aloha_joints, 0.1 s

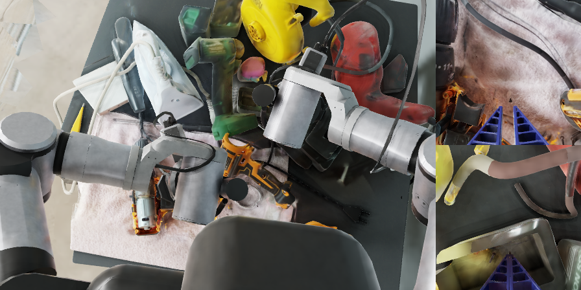R joints -73 -29 86 -75 -49 65 6, 446 -100 33, 37 -12 -92, -32 -95 0, 2. L joints -57 37 -82 -112 44 89 -31, 247 108 37, 15 17 -97, 46 -88 -8, 14. Camera 125 27 1145, 18 2 -98, 12 -99 0
[-1.000, 0.638, -1.437, -1.958, 0.765, 1.553, -0.542, 0.13, -1.268, -0.509, 1.499, -1.316, -0.858, 1.126, 0.098, 0.02]

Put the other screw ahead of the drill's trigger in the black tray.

[-0.998, 0.632, -1.441, -1.952, 0.762, 1.550, -0.540, 0.13, -1.268, -0.509, 1.499, -1.316, -0.858, 1.126, 0.098, 0.00]
